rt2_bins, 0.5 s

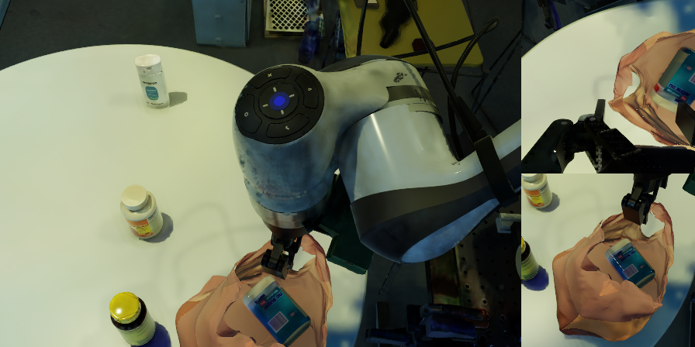R 451 71 158, -8 -15 -99, 31 94 -17, 69. Camera 473 395 815, 4 -54 -84, -100 -7 0

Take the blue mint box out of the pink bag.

0 137 154 115 125 106 77 44
